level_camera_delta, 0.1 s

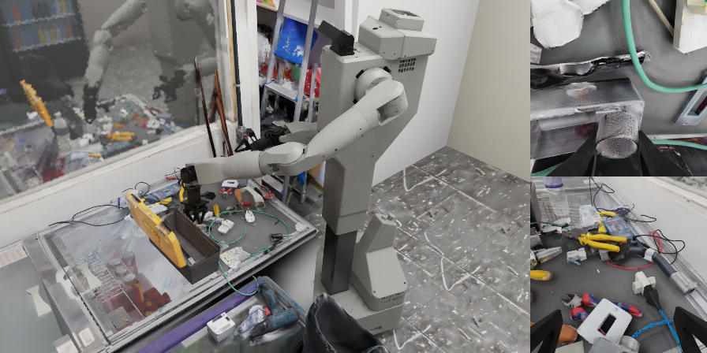R -118 1159 1869, -88 34 -33, -35 0 94, 89. L -283 1253 1497, 8 95 -29, 79 -24 -56, 32. Camera 1307, 0 56 83, 100 0 0

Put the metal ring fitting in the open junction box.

R500502501500500500499 L503509499500501499492
